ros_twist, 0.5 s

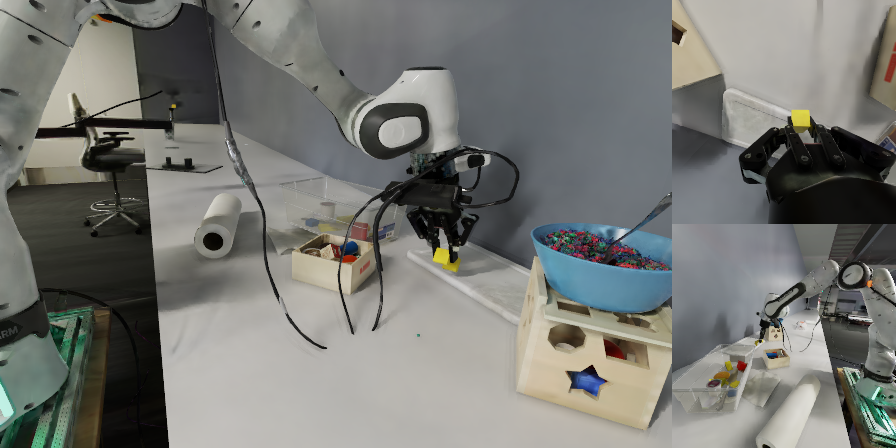R 718 -98 75, 26 -2 -97, -39 91 -12, 30. Camera 213 -620 362, 43 85 -32, 90 -44 4

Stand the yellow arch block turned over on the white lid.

twist: {linear: {x: 0.135, y: 0.048, z: -0.035}, angular: {x: 0.32, y: -0.70, z: -0.17}}
gripper: {position: 0.000}
